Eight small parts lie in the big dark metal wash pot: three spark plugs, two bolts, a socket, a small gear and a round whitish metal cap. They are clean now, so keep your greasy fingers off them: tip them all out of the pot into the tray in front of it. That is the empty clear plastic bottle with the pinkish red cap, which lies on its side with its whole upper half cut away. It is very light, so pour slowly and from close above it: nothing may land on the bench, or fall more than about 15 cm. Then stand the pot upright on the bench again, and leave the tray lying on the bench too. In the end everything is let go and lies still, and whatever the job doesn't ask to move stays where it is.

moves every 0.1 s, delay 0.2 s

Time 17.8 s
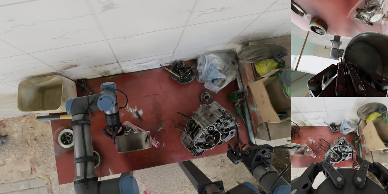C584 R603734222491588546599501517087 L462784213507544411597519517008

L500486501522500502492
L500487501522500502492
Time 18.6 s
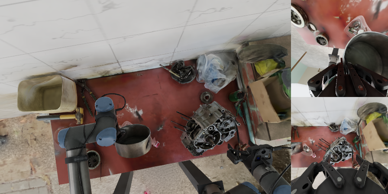C584 R603734222491588546599501517087 L462776214503582443596515525008

hold
hold
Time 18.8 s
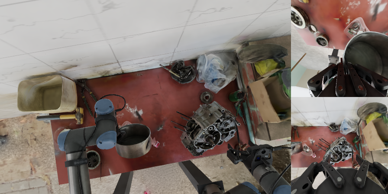C584 R603734222491588546599501517087 L462776214502582443596515525008

hold
L501501502
L501505507502501499492
L502512515505502498492
L504520524508503497492
L506526531510504496492
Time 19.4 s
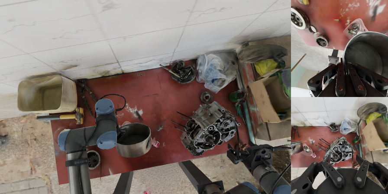C584 R603734222491588546599501517087 L462777217503584445596513525008

L508530538512505496492
L509533543514506495492
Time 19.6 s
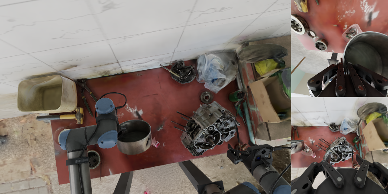C584 R603734222491588546599501517087 L463781220503586449597511524008

L511534547516507495492
L512534550518508495492
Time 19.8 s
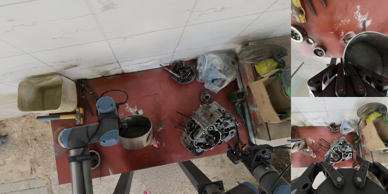C584 R603734222491588546599501517087 L464786228503590457598506521008

L513534552519509495492
L514532553520510495492
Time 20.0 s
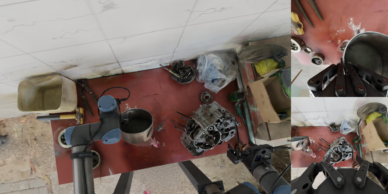C584 R603734222491588546599501517087 L465792237504594467599501517008

L516530554520511496492
L517526553520512496492
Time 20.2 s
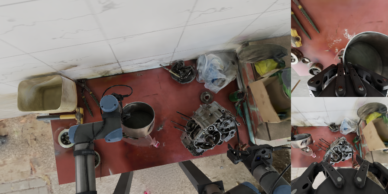C584 R603734222491588546599501517087 L468799249506598482599496509008

L518523550520512497492
L518519546520512497492
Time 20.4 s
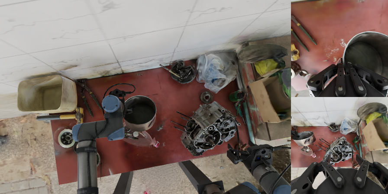C584 R603734222491588546599501517087 L471804259507600495600493501008

L519516543520512498492
L518513539519512498492
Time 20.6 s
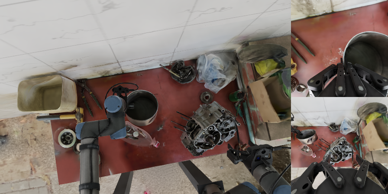C584 R603734222491588546599501517087 L474808268508599508599492492008

L518510534518511499492
L517507529516510499492
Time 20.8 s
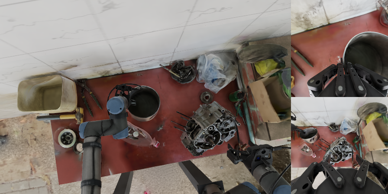C584 R603734222491588546599501517087 L476809274510598517599493486008

L515504525515509500492
L513503520513508500492
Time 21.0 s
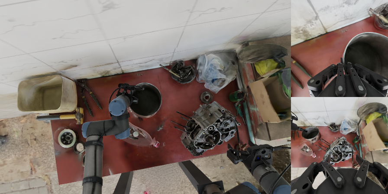C584 R603734222491588546599501517087 L480811282512595530597495476008

L511502515510507500492
L509502510507505500492
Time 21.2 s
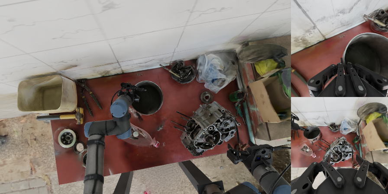C584 R603734222491588546599501517087 L482811286513592537596498471008

L506501506504503500492
L503502502
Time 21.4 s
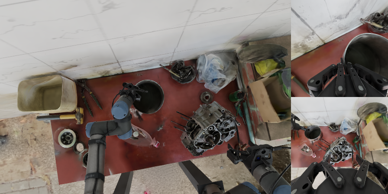C584 R603734222491588546599501517087 L483811288515590541595499468008

L501502501
hold
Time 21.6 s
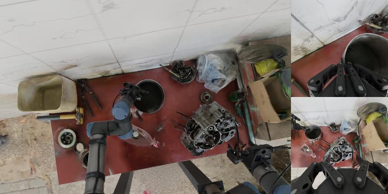C584 R603734222491588546599501517087 L484811289515589543594500466008

hold
hold
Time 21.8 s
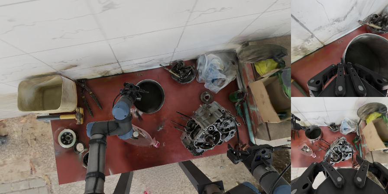C584 R603734222491588546599501517087 L484811289515589543594500466008

hold
hold
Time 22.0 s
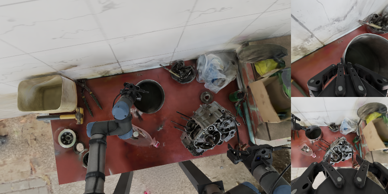C584 R603734222491588546599501517087 L484811289515589543594500466008

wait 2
L500505500
L500511500
L500516499
L500518499
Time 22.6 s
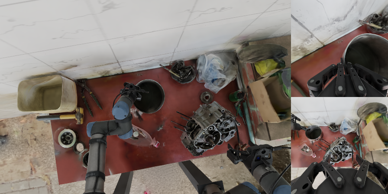C584 R603734222491588546599501517087 L484813289515589543594500466008

L500517499
L500515499
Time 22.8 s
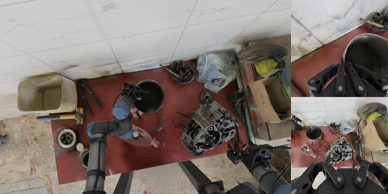C584 R603734222491588546599501517087 L484815289515589543594500466008

L500513499
L500512499
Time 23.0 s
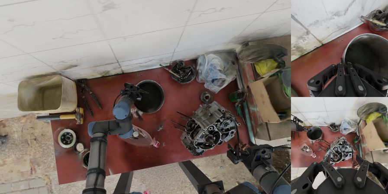C584 R603734222491588546599501517087 L484818289515589543594500466008

L500511498
L500510498
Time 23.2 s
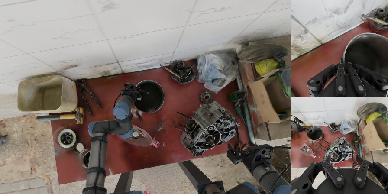C584 R603734222491588546599501517087 L485820289515589543594500466008

L500507498500500500540
L500505498500500500540
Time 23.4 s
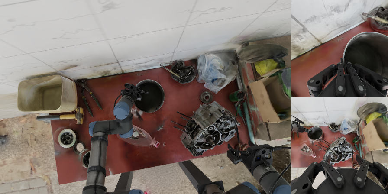C584 R603734222491588546599501517087 L485821289515589543594500466008

L499503498500500500540
L499502498500500500540
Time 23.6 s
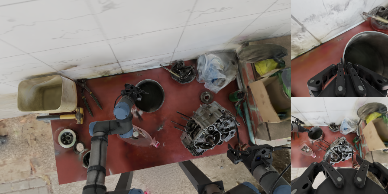C584 R603734222491588546599501517087 L485822289515589544594500466015

L499502498499500500540
L499502498499500500539
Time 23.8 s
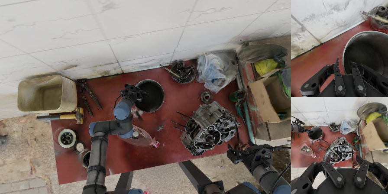C584 R603734222491588546599501517087 L485822289516589544594500466048

L499495500499500500526
L499488501500500500512
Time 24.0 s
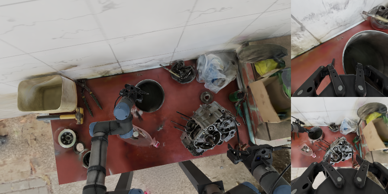C584 R603734222491588546599501517087 L485823289516589543594500466068

L500483501
L500482500
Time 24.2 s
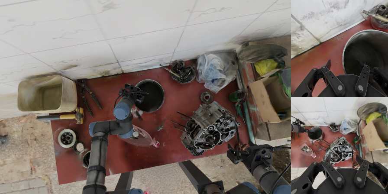C584 R603734222491588546599501517087 L485822289516589543594500466087

L500482500
L500481500
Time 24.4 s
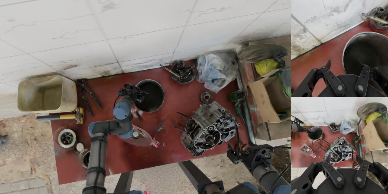C584 R603734222491588546599501517087 L485820289516589543594500466087

L500481501
L500482501
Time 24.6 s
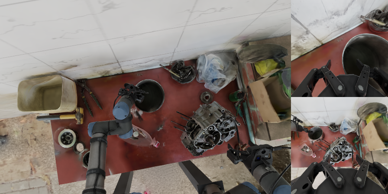C584 R603734222491588546599501517087 L485817289516589543594500466087

L500488500
L500493500
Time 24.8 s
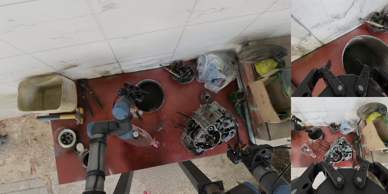C584 R603734222491588546599501517087 L485814289516589543594500466087

L500497500
hold
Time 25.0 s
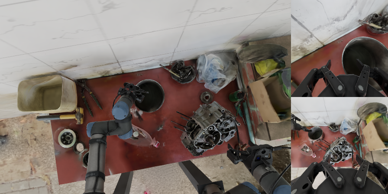C584 R603734222491588546599501517087 L485812289516589543594500466087

hold
hold
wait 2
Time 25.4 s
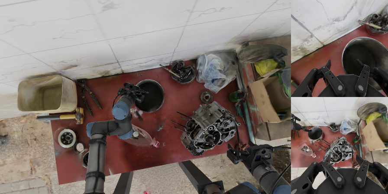C584 R603734222491588546599501517087 L485812289516589543594500466087

L487487497500498500500
L453457488500495500500
L414421470501490500500
